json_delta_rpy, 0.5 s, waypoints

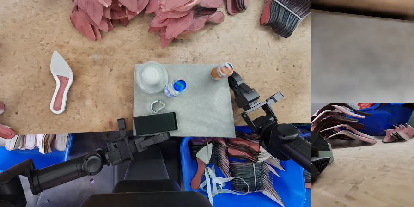R 433 -361 37, 87 41 -28, -29 -6 -96, 11. L 185 -91 23, 29 -95 -5, 2 -5 100, 46. Camera 300 -7 767, 2 -5 -100, -1 -100 5

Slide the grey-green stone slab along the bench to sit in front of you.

{"right": {"position": {"x": -6.4, "y": 38.7, "z": -0.1}, "rotation": {"roll": 2.1, "pitch": 0.5, "yaw": 2.8}}, "left": {"position": {"x": 2.7, "y": 18.2, "z": -7.8}, "rotation": {"roll": 1.0, "pitch": 0.0, "yaw": 0.8}, "grip": 0.27}}
